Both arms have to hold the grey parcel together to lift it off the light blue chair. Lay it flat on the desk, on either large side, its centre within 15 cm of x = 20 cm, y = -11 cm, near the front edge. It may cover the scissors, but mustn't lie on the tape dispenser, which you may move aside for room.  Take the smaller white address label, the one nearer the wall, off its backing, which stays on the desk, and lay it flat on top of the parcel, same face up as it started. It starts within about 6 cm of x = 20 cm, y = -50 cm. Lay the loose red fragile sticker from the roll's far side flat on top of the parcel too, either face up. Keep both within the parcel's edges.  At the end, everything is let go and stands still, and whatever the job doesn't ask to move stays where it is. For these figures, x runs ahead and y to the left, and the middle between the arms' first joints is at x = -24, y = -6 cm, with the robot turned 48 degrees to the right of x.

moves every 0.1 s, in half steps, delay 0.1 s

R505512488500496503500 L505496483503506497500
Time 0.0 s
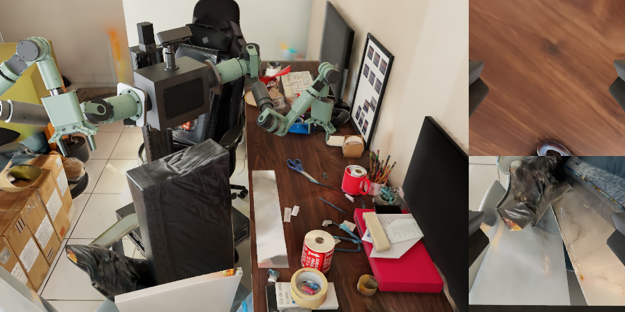C535 R377670496520596480598480505077e300629488 L596733623504600500568497427077e546705603

R506528478499492507500 L515494468505510494500
R512550460496484510500 L520490440511520491500
R520566445495478514500 L523486415515528487500
R525586434495472517495 L513484396518536484495
R529598426495468517495 L504482385519540482495
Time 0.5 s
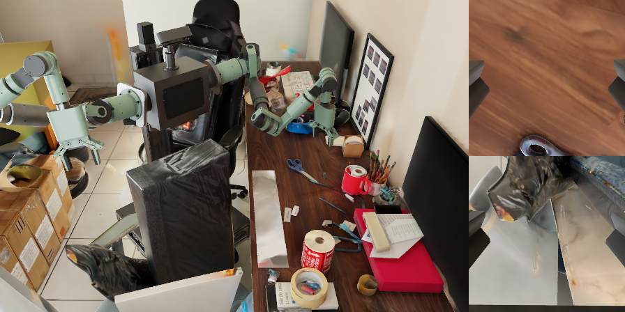C535 R382683484515596478597490524076e302632483 L599730606514599510553502415077e539704601

R532600426494468516493 L487484383517544481493
R532600429494466516500 L475486388517546481500
R528592439494468513500 L463492407516542482500
R523584448493472510500 L455494419513540485500
R523576454493472507500 L447496427513538485500
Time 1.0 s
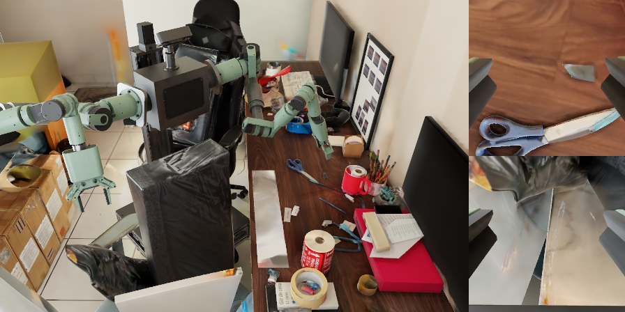C535 R392707465511596475585503553070e307634479 L592725577536592514518508402070e535707602

R521574457495474506500 L443496432511538485500
R523576456493472505494 L432496432511540485494
R525576458490470505494e522476493 L419496432511542485494
R525576461489468503493 L405498432509548484493
R525578461489466503500 L398498434508550483500
